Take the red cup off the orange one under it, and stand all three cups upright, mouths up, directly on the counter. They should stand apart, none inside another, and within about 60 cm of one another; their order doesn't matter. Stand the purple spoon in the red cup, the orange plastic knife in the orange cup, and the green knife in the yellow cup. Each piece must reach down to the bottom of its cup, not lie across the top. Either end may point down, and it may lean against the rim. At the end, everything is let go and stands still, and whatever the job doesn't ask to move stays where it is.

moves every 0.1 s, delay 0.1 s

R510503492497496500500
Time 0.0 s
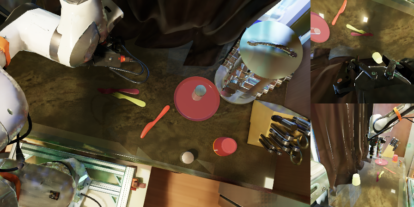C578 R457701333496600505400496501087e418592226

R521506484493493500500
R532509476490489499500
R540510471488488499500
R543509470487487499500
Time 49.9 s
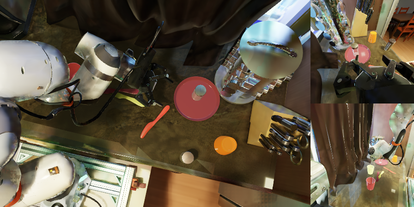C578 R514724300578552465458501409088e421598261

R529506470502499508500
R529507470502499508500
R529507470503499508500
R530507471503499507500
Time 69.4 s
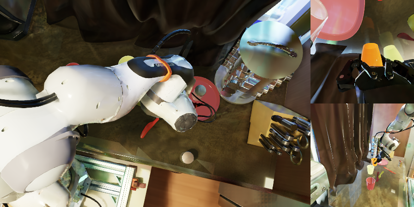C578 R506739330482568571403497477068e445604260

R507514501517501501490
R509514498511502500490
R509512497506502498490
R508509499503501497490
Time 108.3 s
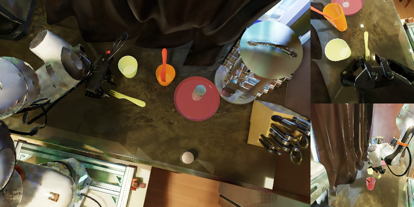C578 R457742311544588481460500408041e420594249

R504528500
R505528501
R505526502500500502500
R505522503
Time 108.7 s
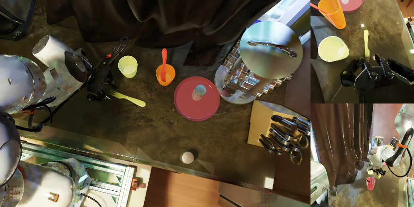C578 R457747309544588481461500408041e421595252

R505520505
R505518506
R505517506
R505517506
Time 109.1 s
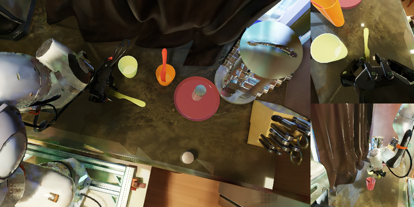C578 R458751309543588482462499407041e422596255

R505517506
R505515506
R505512506
R505510506
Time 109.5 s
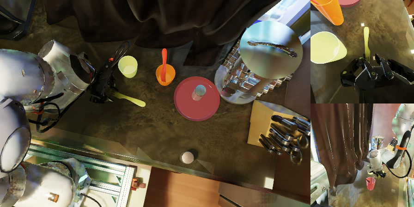C578 R458753309543588482462499407041e423597257

R504509506
R504509506
R504509506
R504508505
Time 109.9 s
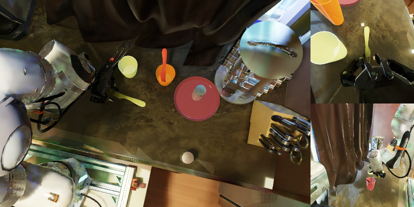C578 R458754309543588482462500408041e424597259

R502506504
R501504502
hold
R499502499
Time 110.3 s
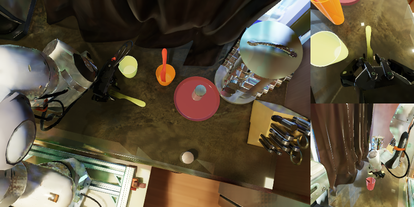C578 R459755311543589482461500408041e424598261

R499502499
R499502499
R499502499
R499502499
R499502499
R499502499
R499502499
R499502499
R499502499500500500460
R499502499500500500460
R498500498500500500461
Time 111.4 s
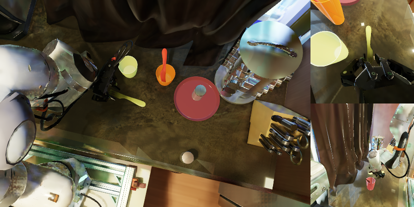C578 R459755311543588482461500408034e424598261

R500500500500500500471
R500500500500500500480
R500500500500500500480
R500500500500500500480
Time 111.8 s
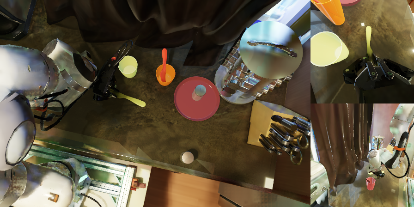C578 R459754311543588482461500408020e424598260

R500489500
R500477500
R500463501503500507490
R499450501506500515490
R500440502509499520490
R500436501511498523490
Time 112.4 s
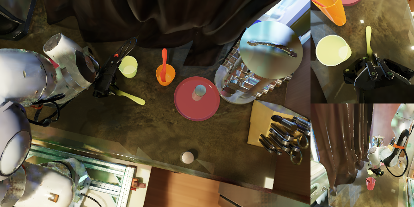C578 R460747314533593484459499409020e423596253

R498437500512497524490
R494440502512497524490
R491443504512497525490
R488446505511496525490
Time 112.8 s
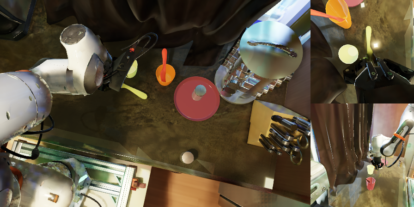C578 R463733317514599494458500409020e421592238

R486446509510496526490
R486446513511495527490
R486447518511495527490
R486447521511495528490
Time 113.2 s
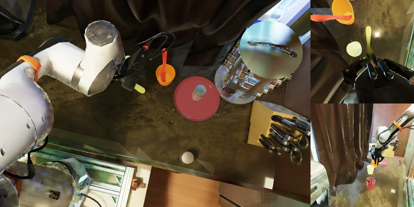C578 R465720321491600505457501410020e422592228

R486449524511495528490
R487450528512495528490
R489454532512494528490
R491458536512494528490
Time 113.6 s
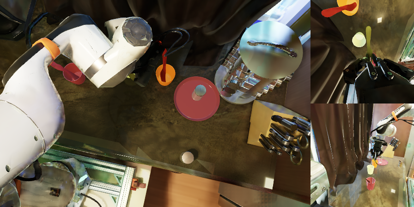C578 R465707327468593516456500410020e425592228

R491472531511494524490
R491484525509494519490
R489494519508494516490
R486496516508494515490
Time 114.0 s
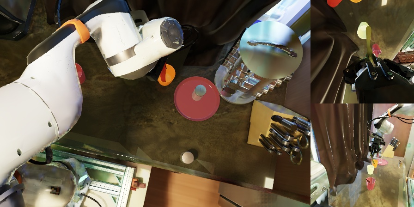C578 R467701334450583524456499410020e428593236

R485494514508494514490
R486491511507494510490
R486488509506495508490
R485485508505495506490
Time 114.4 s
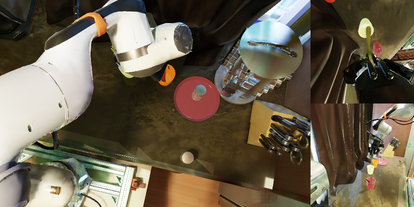C578 R467704336444579525457498410020e429594244

R484484507505495506490
R484483506506495506490
R483484506506496506490
R487487504505497504490
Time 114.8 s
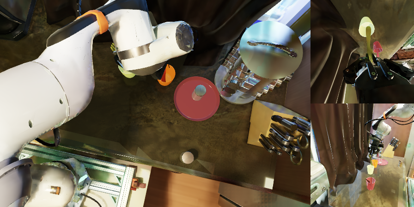C578 R466703337441577525459498409020e429594245

R491491502503498503490
R494494500
R496496499
R498497499
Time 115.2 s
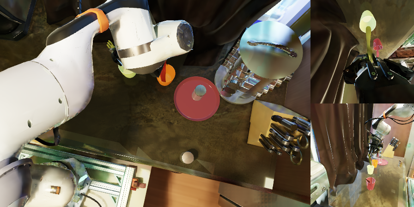C578 R463700338438574526461500408020e429594245

R499498499
hold
R499501498
R499502498
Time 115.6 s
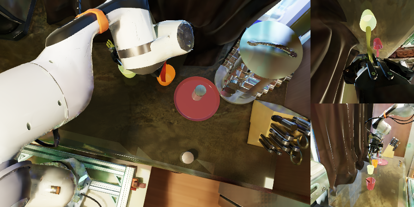C578 R463699338438574526461500408020e429594244

R499502498
R499502499
hold
hold
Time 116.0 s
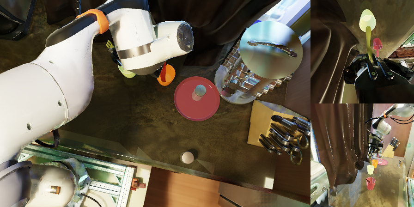C578 R463700338438574526461500408020e429594244

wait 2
R502512500
R503524500
R504537500
R508547502
R510552503
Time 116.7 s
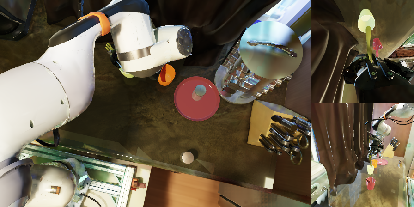C578 R462705337437573527460499408020e430595247

R512553504
R512547504
R512542503
R512532503
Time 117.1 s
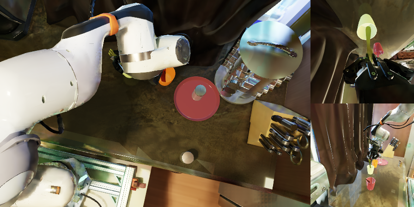C578 R462716337437573526460498408020e430597254

R512524504
R511516504501500498522
R511511504501500498522
R516499503501500498522
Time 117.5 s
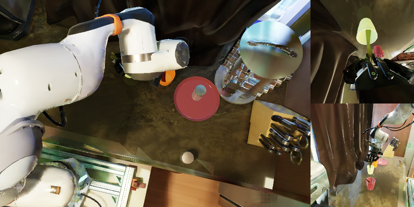C578 R463721336437573526460498408027e431598259

R520488501501500498514
R523477498501499498540
R523468495501499498540
R520460493500499499540
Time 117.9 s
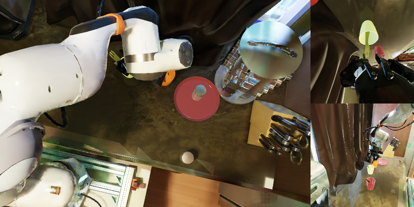C578 R467717337438574527460501408053e431598257

R517456492499499500535
R514455493499499501526
R512455494498499501517
R510459494498500500508
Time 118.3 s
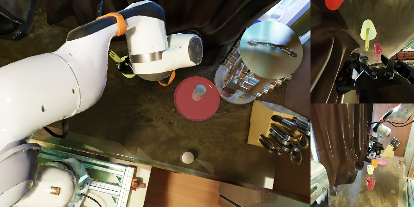C578 R471706335438573528460502408084e431596251

R509462495
R506474496
R504485496
R504494496497499500500
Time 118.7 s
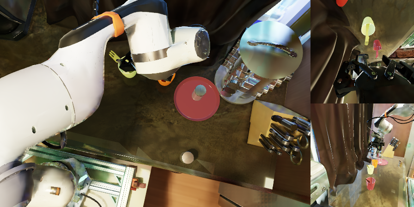C578 R472695335438573529460503408088e431595245

R503499496496499500500
R504501496496499500500
R505501497497499500500
R505500498
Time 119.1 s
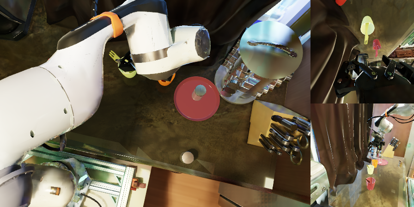C578 R472695334438573528460501408088e431594245

R505501500
R503502501
R502503502
R500503502
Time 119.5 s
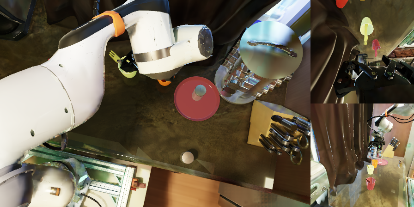C578 R473695334438573527461500408088e431595245

R499502501
hold
hold
R500498500
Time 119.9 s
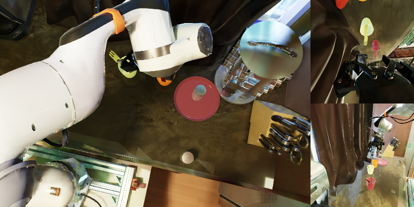C578 R473696334438574526461500408088e431595247

R500498500
R499498500
R499498500
R499498500
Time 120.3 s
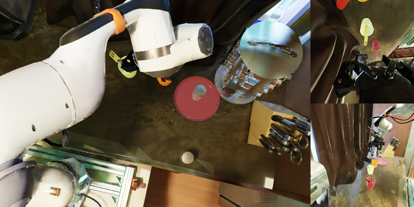C578 R474696334438574526461500408088e431595247

R499498500
R499498500
R499498500
R499499500
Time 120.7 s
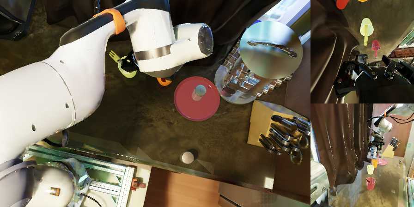C578 R474695334438574526461500408088e431595246

hold
hold
hold
hold
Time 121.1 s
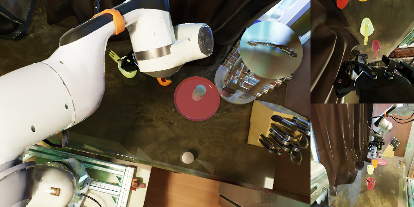C578 R474695334438574526461500408088e431595246

hold
hold
hold
hold
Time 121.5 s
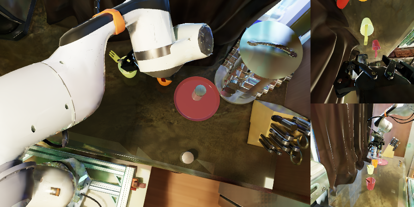C578 R474695334438574526461500408088e431595246

done
